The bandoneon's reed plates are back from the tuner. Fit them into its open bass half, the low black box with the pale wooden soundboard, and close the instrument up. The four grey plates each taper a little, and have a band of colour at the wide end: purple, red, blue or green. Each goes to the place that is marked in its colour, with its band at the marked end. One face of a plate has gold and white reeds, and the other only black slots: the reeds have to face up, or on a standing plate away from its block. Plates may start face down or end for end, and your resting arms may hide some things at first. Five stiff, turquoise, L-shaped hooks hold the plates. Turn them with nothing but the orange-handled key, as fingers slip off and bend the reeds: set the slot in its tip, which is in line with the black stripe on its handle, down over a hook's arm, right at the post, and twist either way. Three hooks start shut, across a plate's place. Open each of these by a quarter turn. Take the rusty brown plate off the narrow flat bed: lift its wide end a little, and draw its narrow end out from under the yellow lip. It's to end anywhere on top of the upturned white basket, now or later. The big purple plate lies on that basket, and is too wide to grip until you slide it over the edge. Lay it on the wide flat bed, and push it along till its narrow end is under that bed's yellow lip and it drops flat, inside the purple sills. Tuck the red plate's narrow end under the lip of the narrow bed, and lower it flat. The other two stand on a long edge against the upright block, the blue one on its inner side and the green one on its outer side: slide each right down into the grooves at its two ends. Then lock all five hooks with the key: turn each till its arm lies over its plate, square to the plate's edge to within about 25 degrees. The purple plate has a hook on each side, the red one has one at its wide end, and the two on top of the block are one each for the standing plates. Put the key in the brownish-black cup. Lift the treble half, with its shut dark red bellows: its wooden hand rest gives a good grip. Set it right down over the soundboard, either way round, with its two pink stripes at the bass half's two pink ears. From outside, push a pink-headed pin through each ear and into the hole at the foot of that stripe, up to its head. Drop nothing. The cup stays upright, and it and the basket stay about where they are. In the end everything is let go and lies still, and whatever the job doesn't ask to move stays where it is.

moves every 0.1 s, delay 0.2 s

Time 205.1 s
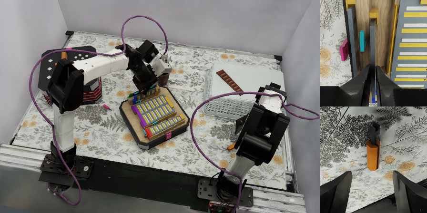C555 R584729375499600500549501413049 L487721424531593520548503412004

L503504498
L503503498
L503502498
L503502498
L502502498
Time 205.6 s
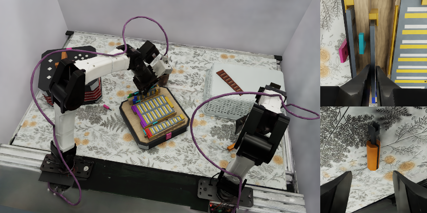C555 R584729375499600500549501413049 L487722424530593519548502412004

L502502498
L502502498
L501502498
L501502498
L501502498
L501502498
L501501498
L501501498
L501501498
L501500498500500499514
L501499498
L501498498500500499506
L500500500500500500495
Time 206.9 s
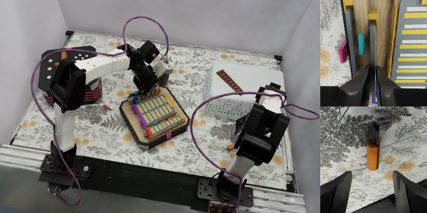C555 R584729375499600500549501413049 L486723424529594517546502411016

L500500500500500500495
hold
hold
hold
L502498499
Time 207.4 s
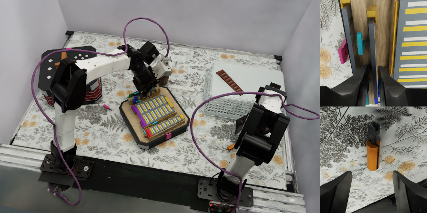C555 R584729375499600500549501413049 L486723424529594517543503410011

L502497499500497498500
L503493499500496497500
L504489498501495496500
L504486498501494495500
L505481498502494494500
L505472498502493494500
L506462498503493494500
L506457498503494494500
L509451501505495492500
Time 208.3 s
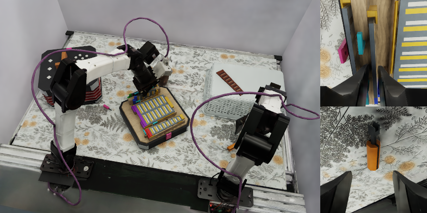C555 R584729375499600500549501413049 L485722423527595515545501411011

L510457502505496492500
L510464502505496492500
L511469502505496492500
L512471503506496491500
L513471504506496491500
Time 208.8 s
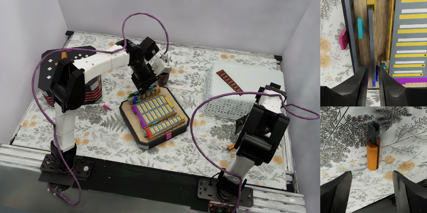C555 R584729375499600500549501413049 L484718422526596514546501411011

L514471505507496490500
L513472505507497491500
L510476505506498492500
L507483504505499494500
L505493503503500497500
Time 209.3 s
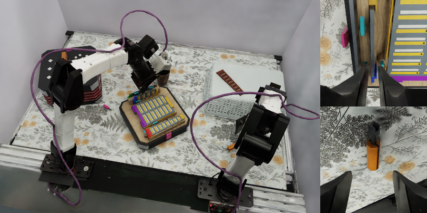C555 R584729375499600500549501413049 L486711423531593520549502413011

L503502500
L501506499
L500506498
L500506498
L500506498
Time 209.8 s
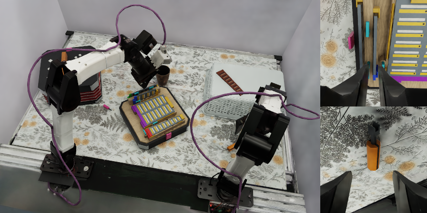C555 R584729375499600500549501413049 L487709424534591522550503413011

L500506498
L499506499
L499506499
L499506500
L499506500
R499508500500500500495 L499506499
R499515500500500500495 L499505499
R499523499499500500494 L499503499
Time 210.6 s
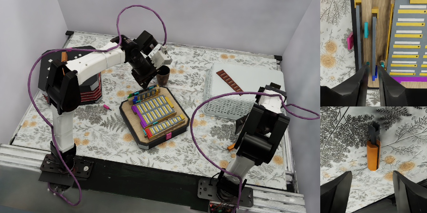C555 R584729375499600500549501413048 L487710424533592522550503413011

R498529496 L499502499
R497530495 L499502499
R497528496 L499501499
R498523497
R497520496
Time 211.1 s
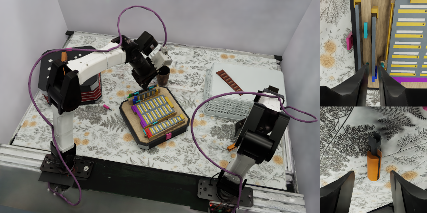C555 R584735375499600501549501413043 L487710424533592521550502413011

R497519496
R496519495
R496519494
R496517493497501501500
R496516493497501501500
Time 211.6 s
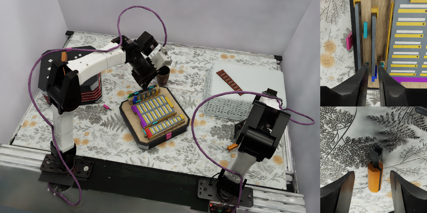C555 R585739376500600502549502413043 L487710424533592521550502413011

R496513493497501501500
R495512493497500502500
R495511493497500502500
R495510492497500502500
R494510492496500502500
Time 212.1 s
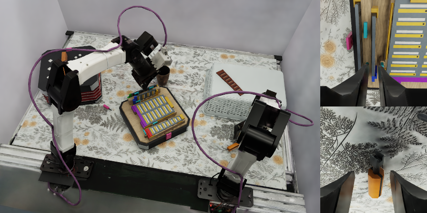C555 R585740376501600503549502413043 L487710424533592521550502413011

R494510491496500502500
R495509492497500502500
R497505495
hold
hold
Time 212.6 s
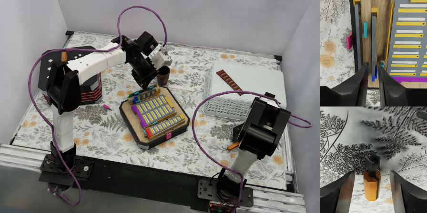C555 R584743374499600500549500413043 L487711424533592521549502413011

hold
R500500501500500500460
R500500501500500500460
R500500502500501500470
R500500501500501500481
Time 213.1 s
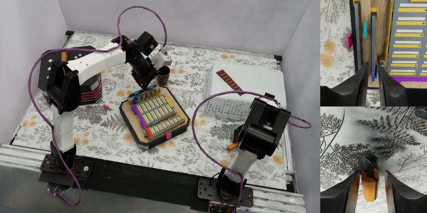C555 R584743374499600499549500413019 L487711424533592521549502413011

R500500501500501500481
R500500501500501500481
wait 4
L503498500503510500500
L506496499507520501500
R501495501 L514491493512532501507
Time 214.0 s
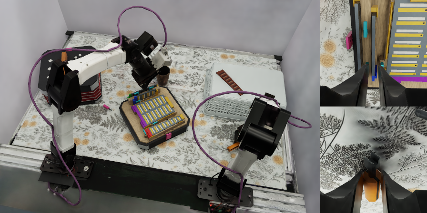C555 R584743374499600499548500412020 L487711424533592521547504412011

R501491501 L521487486515540500508
R494475501500501503490 L528480479518548499512
R487458502501501505490 L532474475520552497507
R468446509503504514490 L534464472522554495510
R450440513506506522490 L536459469524556493506
